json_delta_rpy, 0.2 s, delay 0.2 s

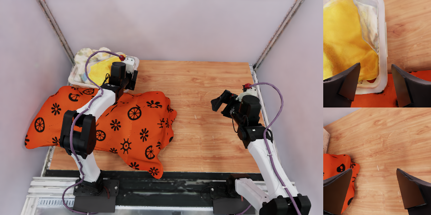R 338 -249 216, 88 14 -44, -6 -91 -41, 88. L 512 204 143, 83 -10 -55, -21 -97 -15, 63. Camera -111 28 985, 48 -1 -88, 1 -100 2

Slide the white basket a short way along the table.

{"left": {"position": {"x": 5.3, "y": -4.7, "z": 0.6}, "rotation": {"roll": -0.1, "pitch": 0.3, "yaw": 0.4}, "grip": 0.65}}
